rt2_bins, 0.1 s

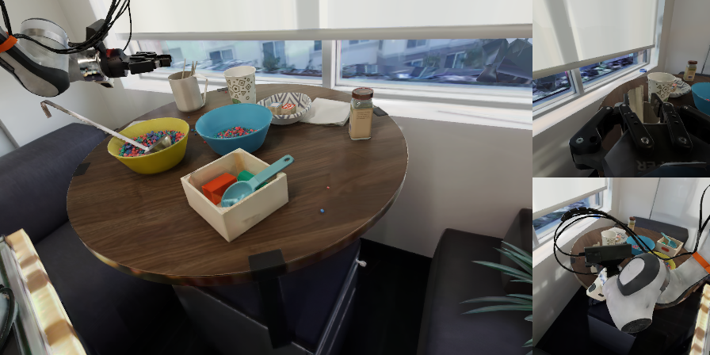R 619 253 147, 82 -56 -11, -56 -83 -2, 40. Camera 227 -583 354, 51 62 -60, 71 -70 -11

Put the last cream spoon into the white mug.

0 122 132 133 137 140 129 105
